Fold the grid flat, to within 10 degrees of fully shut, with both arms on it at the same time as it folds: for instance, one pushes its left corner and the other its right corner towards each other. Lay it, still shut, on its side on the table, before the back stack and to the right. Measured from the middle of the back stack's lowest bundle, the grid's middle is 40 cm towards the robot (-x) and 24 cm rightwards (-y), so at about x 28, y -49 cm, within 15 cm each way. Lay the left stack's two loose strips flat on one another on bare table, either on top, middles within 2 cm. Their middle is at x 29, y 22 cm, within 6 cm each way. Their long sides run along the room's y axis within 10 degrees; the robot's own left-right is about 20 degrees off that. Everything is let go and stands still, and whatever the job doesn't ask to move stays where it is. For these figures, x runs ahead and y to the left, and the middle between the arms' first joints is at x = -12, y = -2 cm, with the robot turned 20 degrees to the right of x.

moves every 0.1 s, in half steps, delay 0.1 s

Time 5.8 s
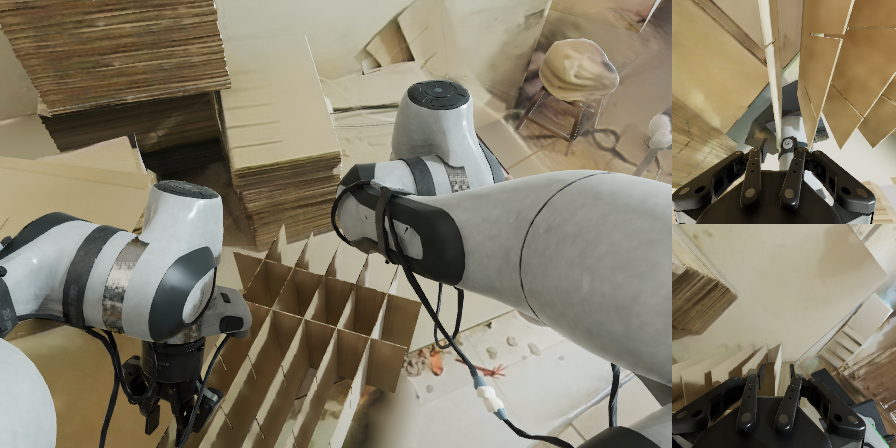C553 R528686367500600501593501463043e554565262 L445685297482586452593499462043e439569227

R497520512 L499522502506498502500
R497514512 L499518502506498502500
R497512510498498499460 L499516502506496502460
R497512510498498499460 L498516501506496502460
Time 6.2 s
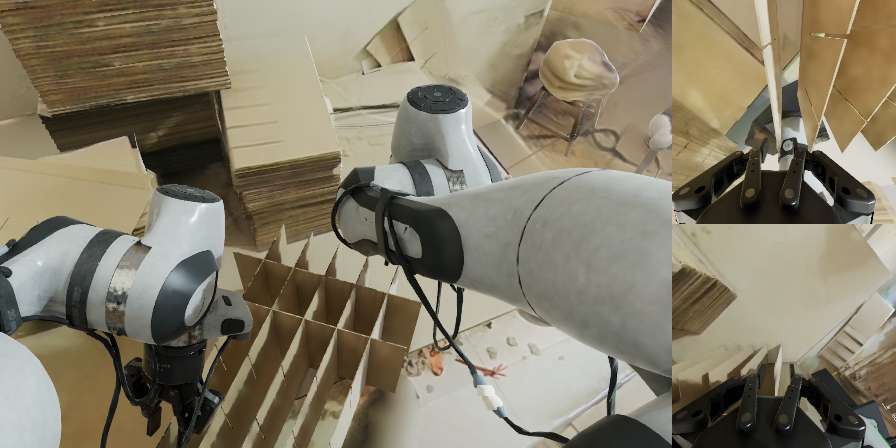C553 R528687367500600501593501463041e554565263 L445686298482586452593499462043e439569228

R497512510498498499460 L498512499504496501460
R497512510498498499476 L498508499504498501473
R497508510498498499492 L498502499502498501489
R500506506
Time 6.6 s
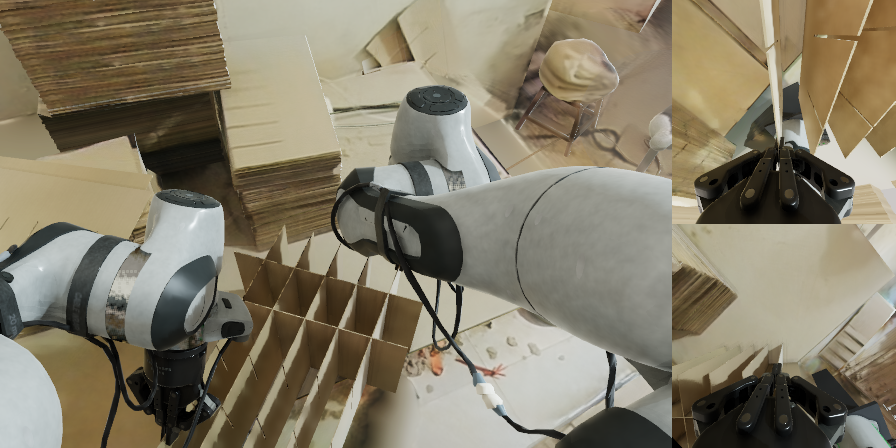C553 R528687367499600501593501463003e554565264 L445687298482586453593499463003e439569228

R500506506
R501506504
R499506502
R498506499
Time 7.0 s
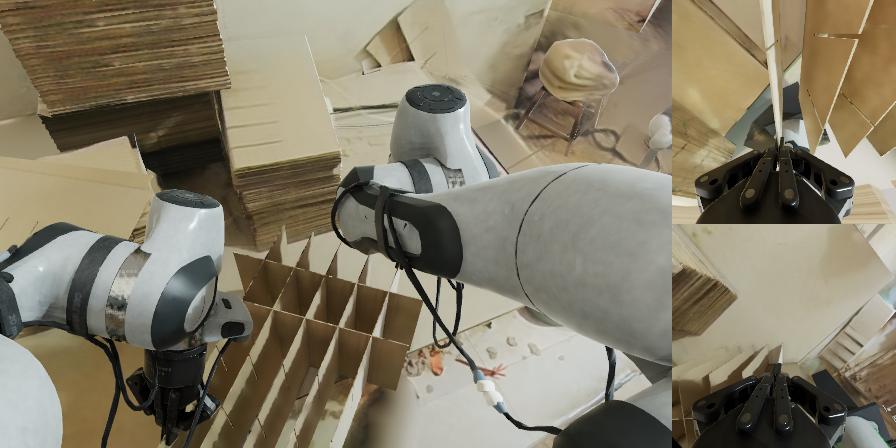C553 R528687368500600501593501463003e554565265 L445687297482586452593500464003e439569228

R498506499
R499506498
R499498498 L499492502
R499488498 L499482502
R499488498 L499482502
R499488498 L499482502
R499488496 L499482502
R499488496 L499482502
R499488496 L499484502
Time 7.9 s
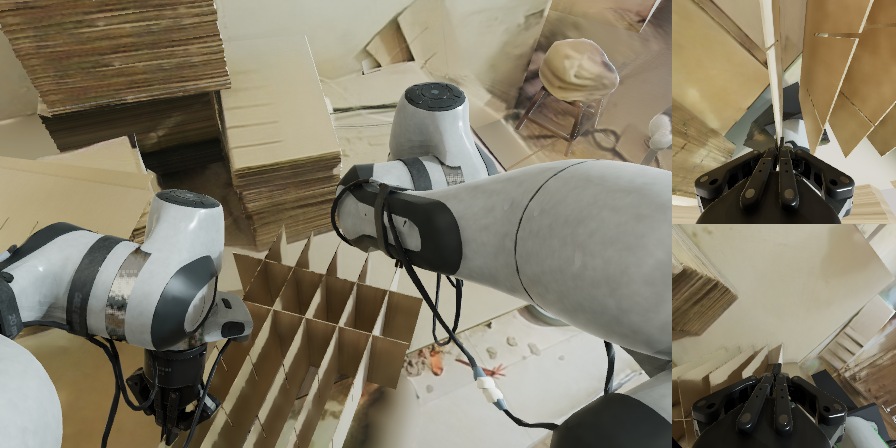C553 R528687368500600500593500464003e554565265 L445687298482586453593500464003e439569227

R501488496 L498484499
R501490498 L497488497
R501492498 L497492497
R502494499 L497496497
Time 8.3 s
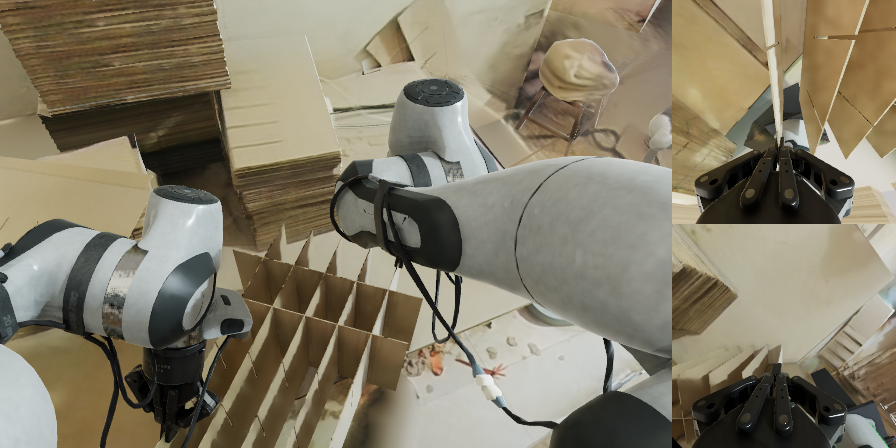C553 R528687368500600499593500464003e554565265 L445685298482587454593500464003e439569226

R502494499
R503494497
R501496496
R501496496
R501496496
R501496496
R501496496
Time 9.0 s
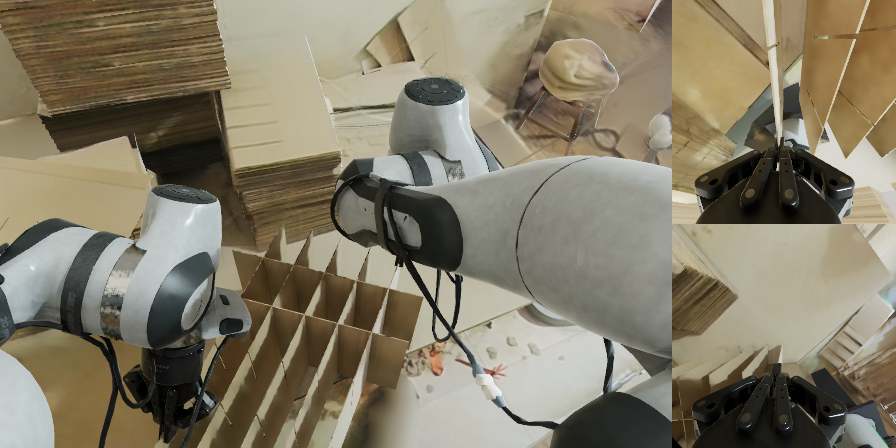C553 R528686368500600500593500463003e554565265 L445685298482587454593500464003e439570225

R501498496
R501500496
R501502496
R499504496
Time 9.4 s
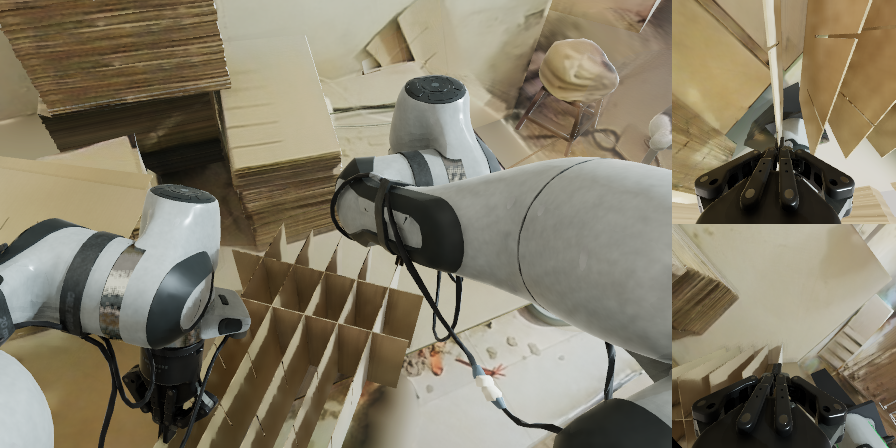C553 R528686368500600500593500463003e555565264 L444685298482587453593500464003e439570225

R521504514500506500497 L500502500500506500497
R541504532500510500497 L499502502500512500497
R561504552500516500497 L501502502500518500497
R575504568501520498497 L501502504501522502497
R575506576499522498497 L499502504501524502497
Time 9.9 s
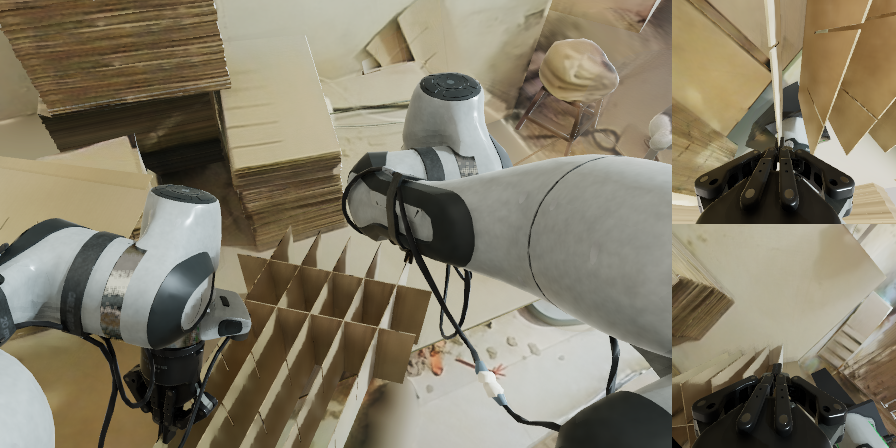C553 R535685371499600500591501458003e555565266 L445685297481587453591498459003e439570225

R574508586499524498497 L500502516503526505497
R573512592498526499497 L500502529503528505497
R574514594496526499497 L504504540505530505497
R557516580496520499497 L504504538505524505497
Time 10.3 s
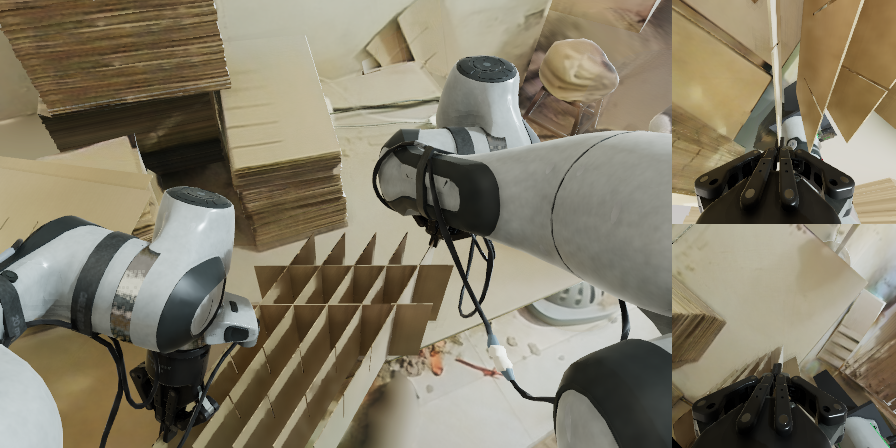C553 R545684379499600501585501447003e557565271 L445684299476587456586498449003e439569226

R557516580496520499497 L508508554503524505497
R562516579497522497497 L511508567503528505497
R573514584497526497497 L516510581501530504497
R561514572495520497497 L515510568501526504497
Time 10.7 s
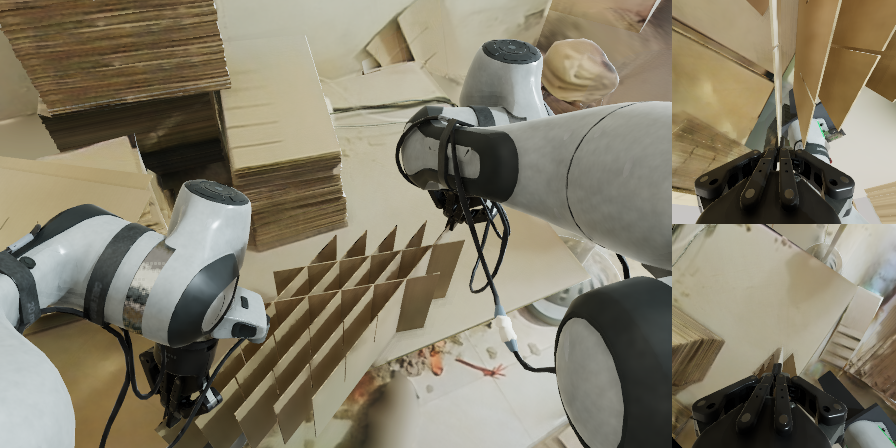C553 R553684388499600502578502438003e560566278 L445684305471587461580499439003e439568229

R565516575494522498497 L520512580499526504497
R567516580494522498497 L519512590499528504497
R574516586496526499497 L522512603501530504497
R561518572497520497497 L521512584501524504497
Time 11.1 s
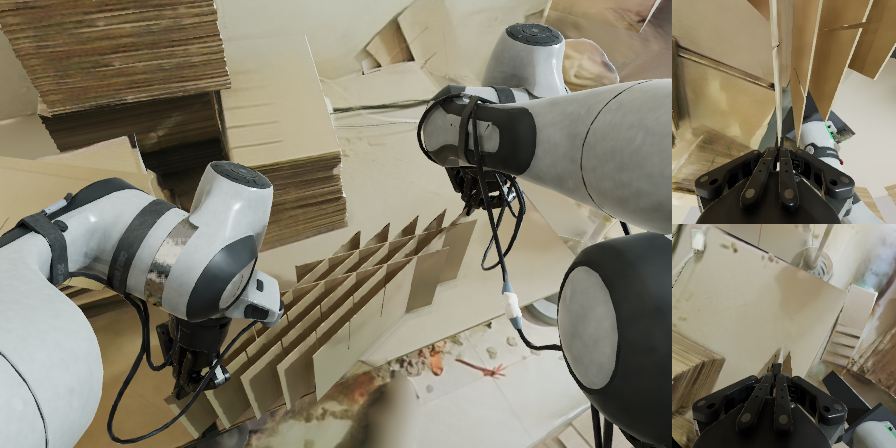C553 R562684396499600501571502429003e562568285 L447684315467587464572499431003e440566238

R561520572497520497497 L524514587499524504497
R561520572497520497497 L523514591499524504497
R567518576497522497497 L526512602501526504497
R557518567497518497497 L523514585501520504497
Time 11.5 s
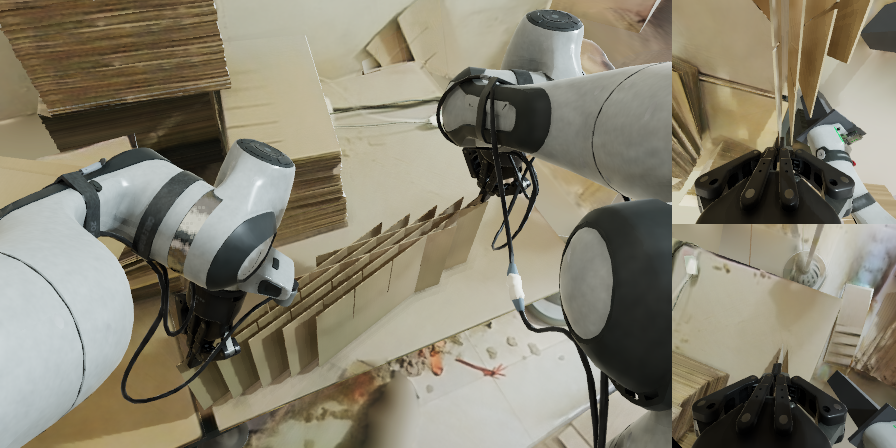C553 R569684403499600502563502422003e565570291 L450683326463587468564499424003e442565249

R561520564498518499497 L530514589502520507497
R568522562501518502497 L533514592506522508497
R578520564503522503497 L539512602510524509497
R564520555503518503497 L534512582508520508497
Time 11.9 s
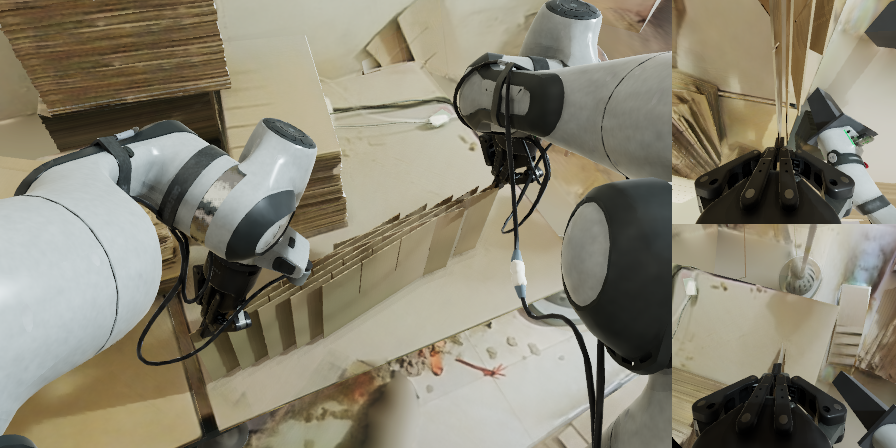C553 R577684409499600503556503417003e567572296 L453683338459587473557501418003e443565258

R569522550512518509497 L540512581515520512497
R576524547521518516497 L544514584523520516497
R579524544524516517497 L549514579526518517497
R592530529533516517497 L559518572534516521497
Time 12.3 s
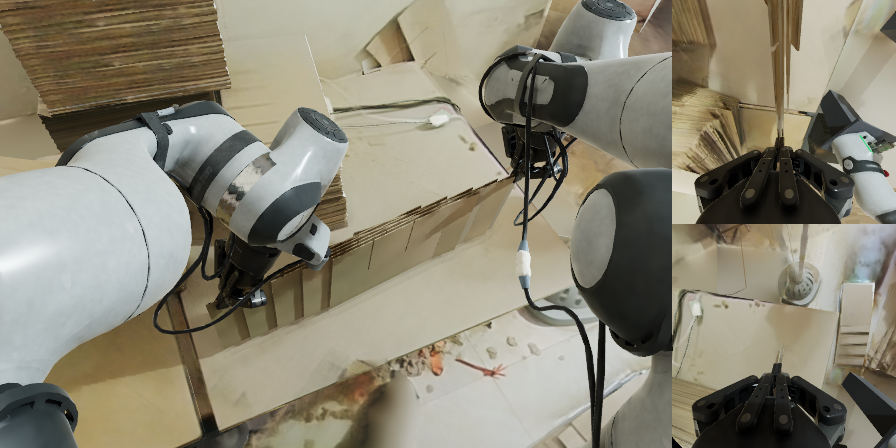C553 R586683413494599510549512413003e570573297 L458683349453587484549511414003e445566264

R597534518538516519497 L563520565539516523497
R596540503544516520497 L563526552543514524497
R594538488547516519497 L562532539545514525497
R589538478549514517497 L555538525548512523497
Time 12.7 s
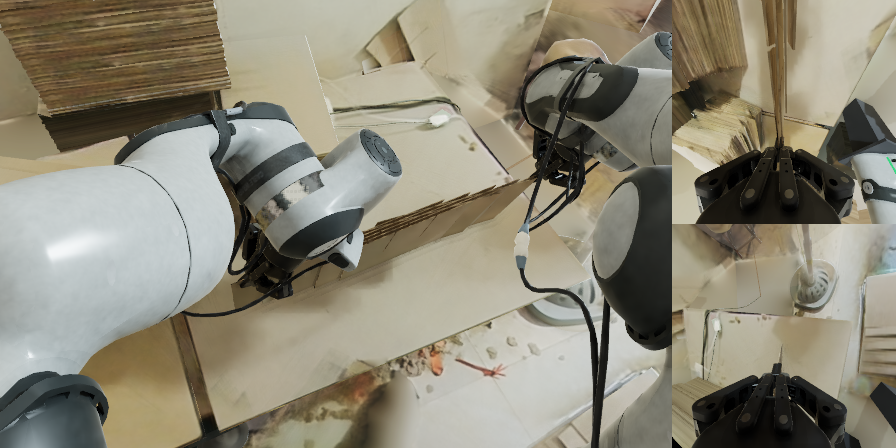C553 R598688415482593531540535415003e574573296 L466683358442581506540534415003e448567268

R580538472550514515497 L552544516550512522497
R573544468548514513497 L546554504551510520497
R568548464546512512497 L543558495551510520497
R562556461544512512497 L540564488549508517497
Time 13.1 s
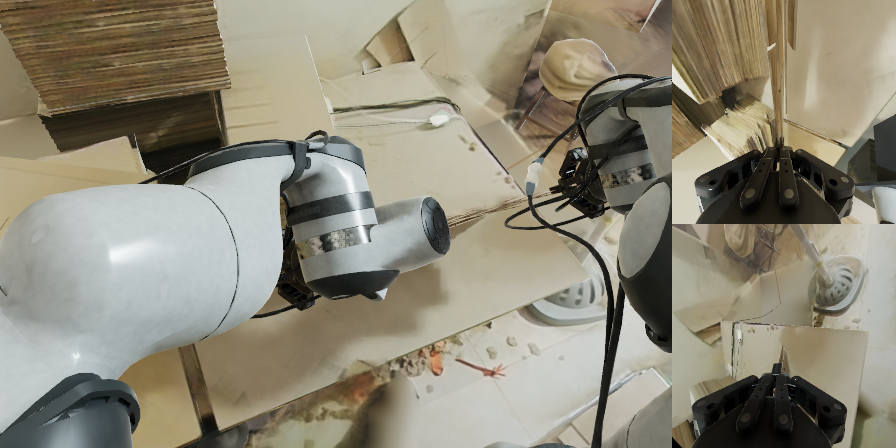C553 R606692411474579556529562427003e578572293 L472687361434569528531560426003e452569272

R558564462544510512497 L538568481549508517497
R546572467542506513497 L533568476547506519497
R541574472538504514497 L530568473543506518497
R535572478530504512497 L526562474538504514497
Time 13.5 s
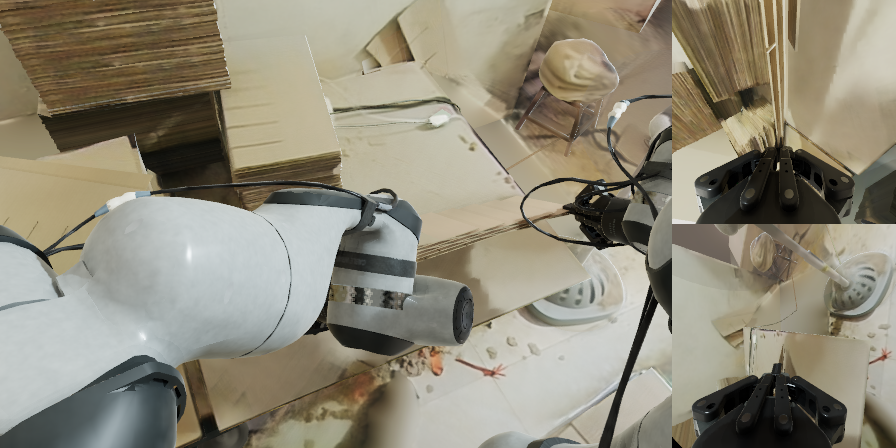C553 R612699405471561574522579443003e583574293 L477695358429554544523578441003e457572278

R528556489520504510497 L519548482527504509497
R523548492517504507497 L516540486523504508497
R520540495515504506497 L513532489521504508497
R520536495515504506497 L513528489519504505497
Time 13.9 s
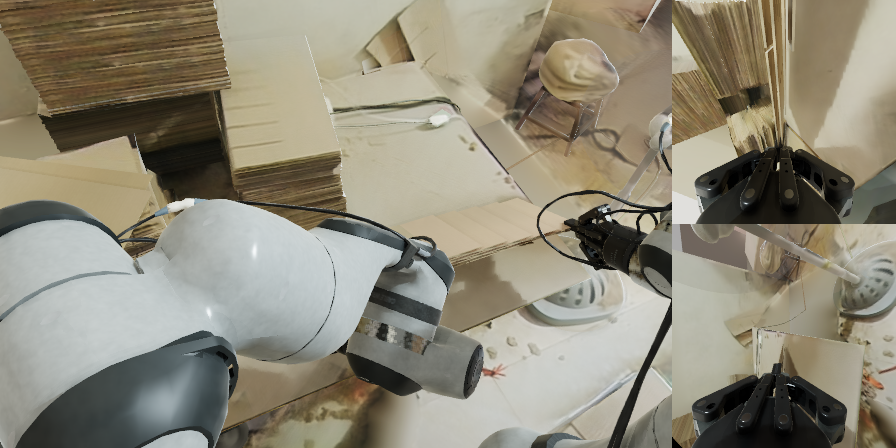C553 R613704403469551580519586452003e590577295 L478701355426546550519585451003e463576284

R521538491513504506497 L514530485517504505497
R523540490511504505497 L514530485517504505497
R523540490511504507497 L514530485517504507497
R523540490511504507497 L514530487517504507497
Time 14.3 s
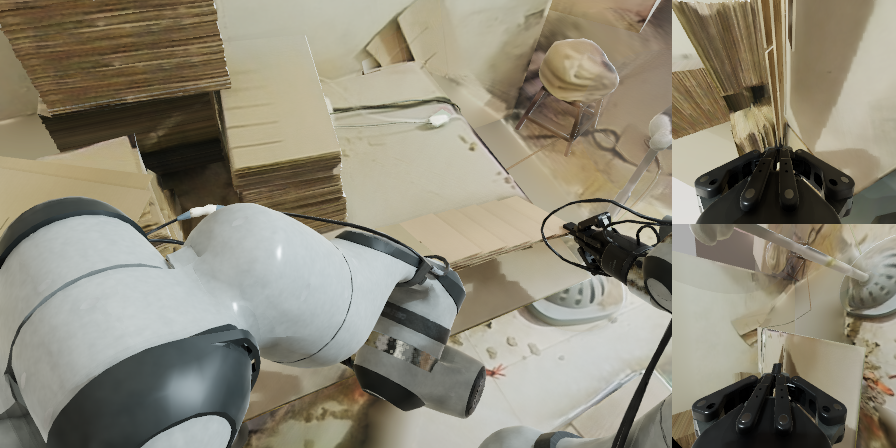C553 R614707402467546583517589458003e593579296 L479703354425541553517588456003e466578287

R522538489511506505497 L513530489515504506497
R521534493507506504497 L512526493512504503497
R518530495505506503497 L510522494508504502497
R517524498503504503497 L507518498506504502497
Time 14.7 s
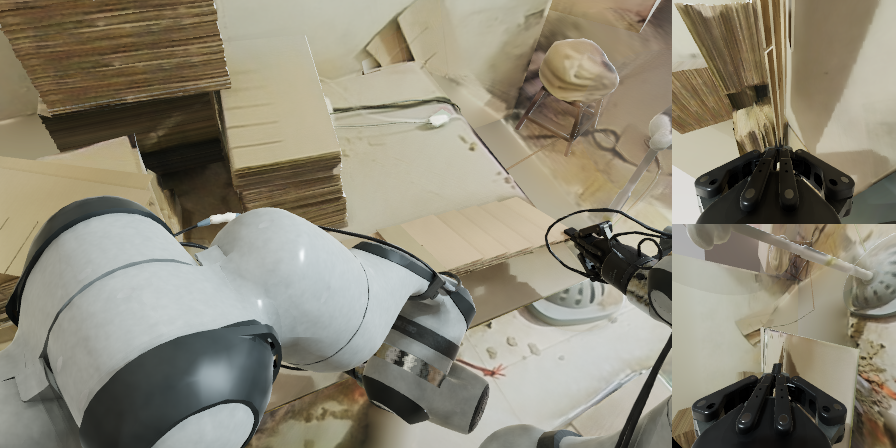C553 R614709401467542585516591461003e596581297 L479705352425537554515590460003e469581289

R515520500 L507514498506504500497
R516518500 L507514498506504500497
R516520500 L507514498506504500497
R515520500 L507514496506504502497
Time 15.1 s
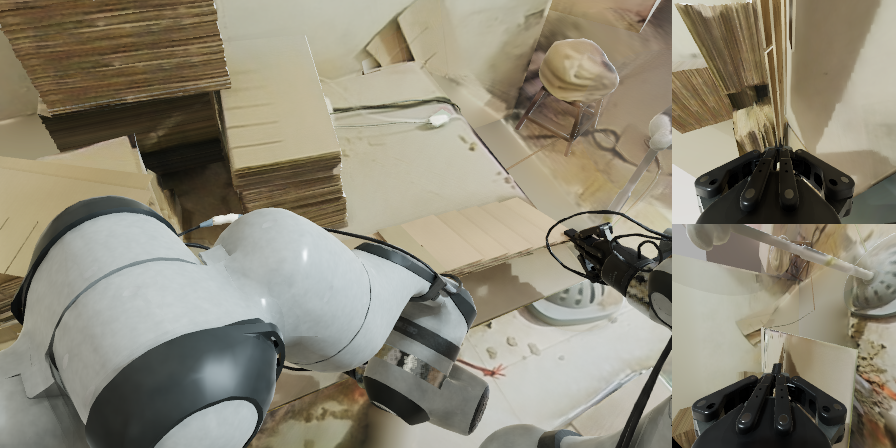C553 R615709401467541585515591462003e597581297 L480705353425536555515591461003e469581290

R512516501 L505512495
R509510506 L501506496
R506504508
R504502507
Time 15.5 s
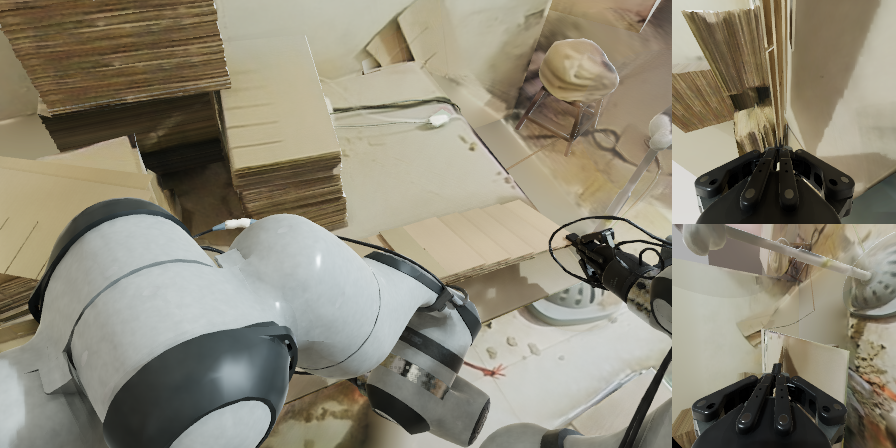C553 R616711400467540586514592463003e599582297 L481707352426534557514592463003e471582290

R503500505 L496500501
R503500503 L494500500
R504500499 L496500499
R506500500 L496500499
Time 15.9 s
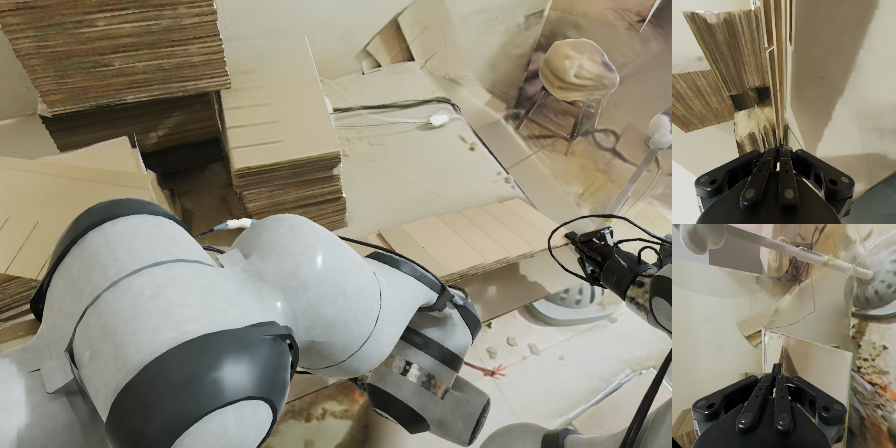C553 R616712401467540586514592463003e600583298 L481707352426534557514592463003e471583290

R507500498 L496500499
R505500497 L496500499
R505500497 L496500499
R505500497 L496500499
R505500497 L496500499
R505500497 L494500498
R505500497498502499527 L494500498498500499527
R505500497498502499527 L494500498498500499527
R505500497498502499527 L494500498498500499527
R488498497499498502513 L502500499499500498515
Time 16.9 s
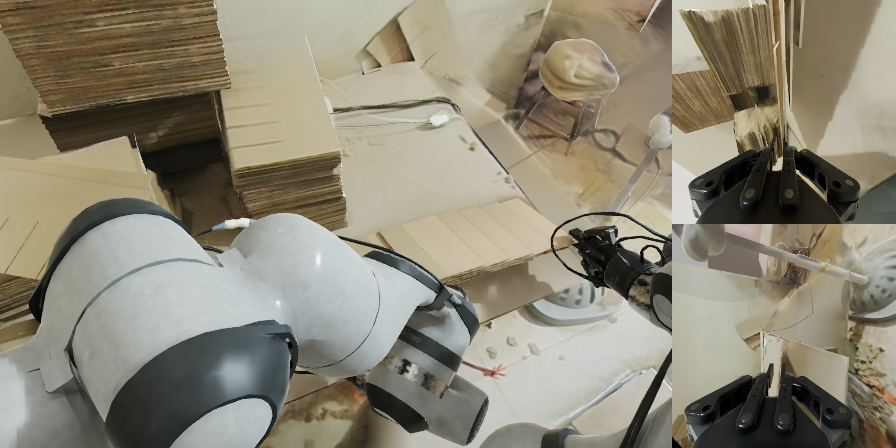C553 R619712402470541586515591461029e600583298 L479707352425534556513592462027e471583291

R477500494 L511498499
R477500494 L515498498
R477500494 L515498498
R477500494 L515498498
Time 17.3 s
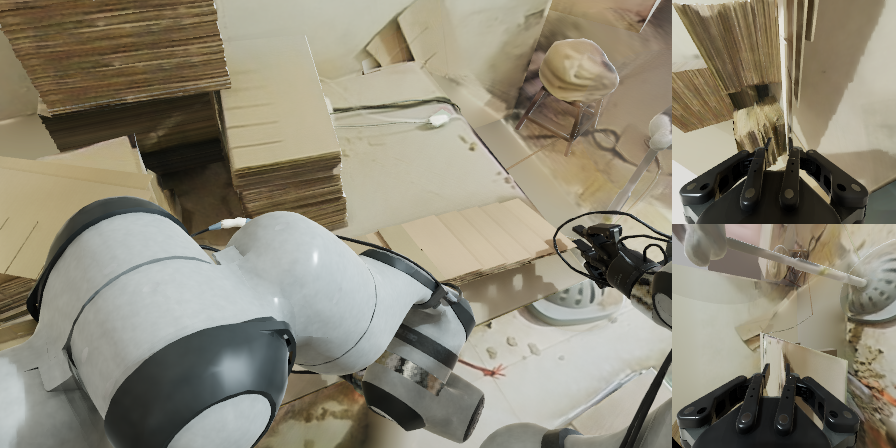C553 R619712402470541586514591461030e600583298 L479707352425534556513591462030e471582291

R479498494 L513496497
R485496496 L511494499
R492494498 L506494500
R499494498 L502494501
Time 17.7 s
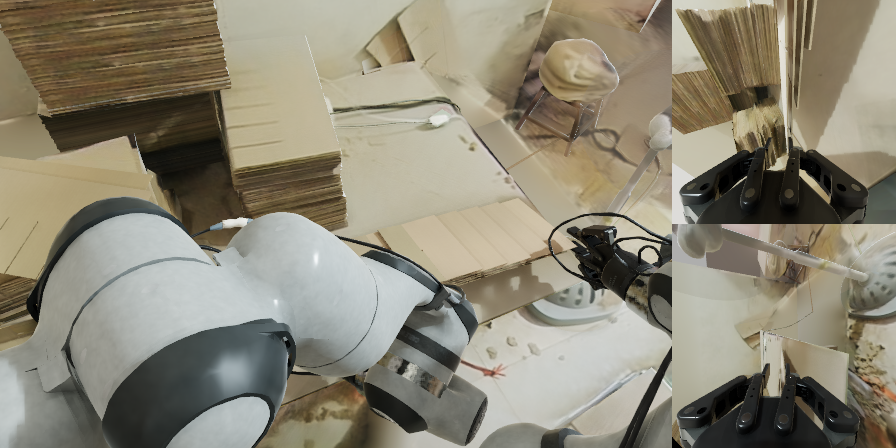C553 R616712401468541586513591461030e599583298 L480707352426535557514591461030e471582290

R506514485 L504526493
R510534472 L504558485
R512538470 L505562483
R520550470 L503582480
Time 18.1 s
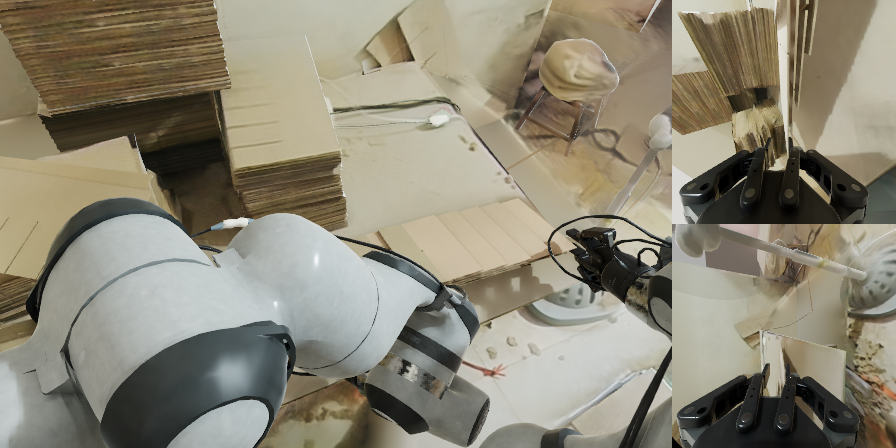C553 R616714399468541585513591461030e600583298 L481709351426537557515591461030e472583291

R527562476 L503596480
R539556477 L499586481
R549548478 L495572480
R559530483 L467550477
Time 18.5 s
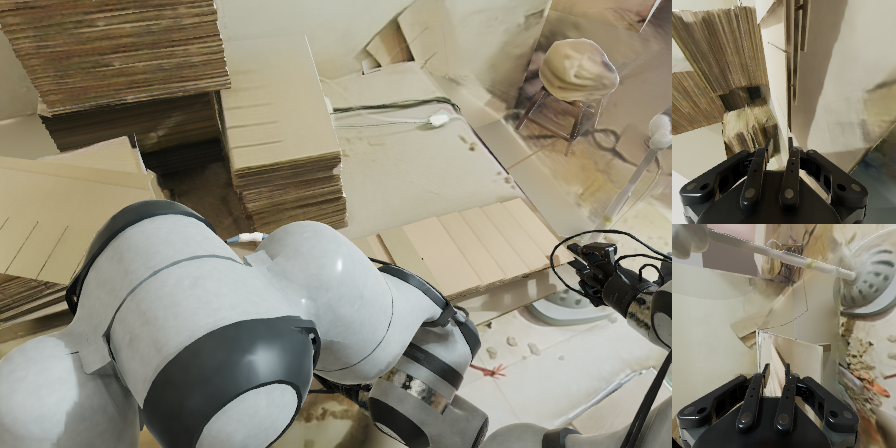C553 R618720394468542585512591460030e603585298 L482718346426537556515590460030e475587294

R562514486505498497500 L440532476505500503500
R556506490505498497500 L428520476506500502500
R546480490503500497540 L415504477
R538454490502500499540 L411490478
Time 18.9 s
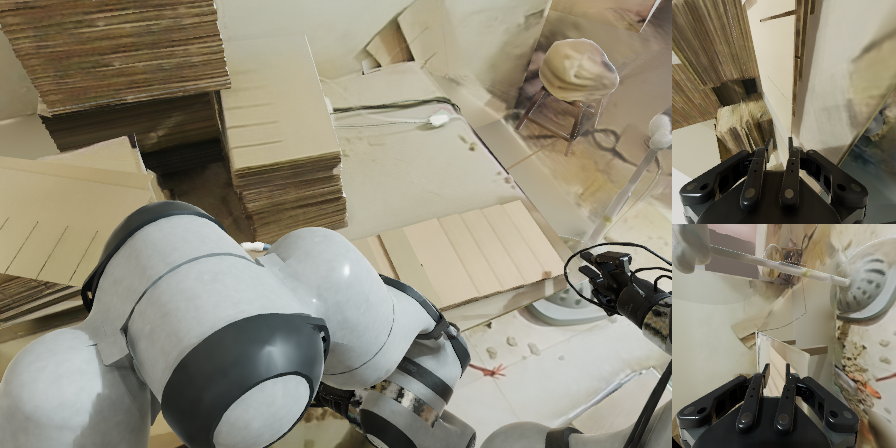C553 R624719391468541585513591461031e604586297 L474722342424536555514591460030e475588295

R532434488501500498540 L410476482504504499500
R527396484501500498540 L401440490512498503500
R522370481501500498531 L395410497519492505500
R512398478500500500518 L397404505527486509500
